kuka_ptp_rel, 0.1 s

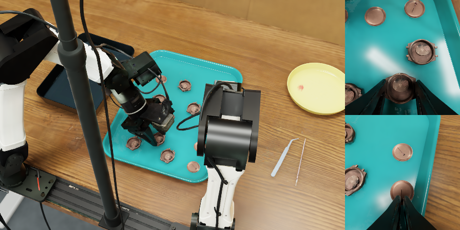R joints 13 96 32 13 -4 -3, 359 -154 22, 62 21 -76, 32 -95 -1, 2. L joints -35 106 53 -20 30 58, 239 -23 24, -9 -56 -82, -99 16 0, 37. Camera -343 -303 999, 55 22 -81, 38 -93 0

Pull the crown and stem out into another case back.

R: PTP_REL {A1 -0.07, A2 -0.09, A3 -0.08, A4 -0.06, A5 -0.04, A6 -0.05}
R: GRIP(0.0)
L: PTP_REL {A1 0.01, A2 0.01, A3 0.19, A4 -0.14, A5 0.00, A6 0.01}
L: GRIP(25.5)
